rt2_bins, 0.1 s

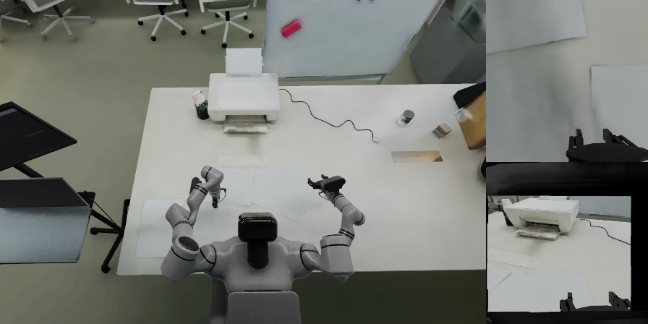R 423 -326 148, 77 21 -60, 26 -96 0, 66. L 351 179 42, -1 1 -100, 99 -17 -1, 40. Camera -145 46 1392, 48 0 -88, -2 -100 0

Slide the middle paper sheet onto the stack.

0 128 128 128 128 128 128 0 129 126 126 128 128 128 99
